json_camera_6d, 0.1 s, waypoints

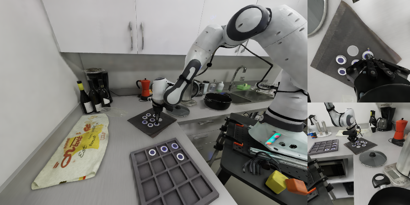R 26 156 742, -2 89 46, -10 45 -89, 1. Camera 498, 2 -89 -46
{"arm": {"position": [0.026, 0.156, 0.742], "rotation": [0.995, 0.066, -0.080, -0.101, 0.452, -0.886], "gripper": 0.001}}

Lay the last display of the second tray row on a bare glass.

{"arm": {"position": [0.029, 0.133, 0.727], "rotation": [0.995, 0.068, -0.071, -0.094, 0.457, -0.884], "gripper": 0.004}}
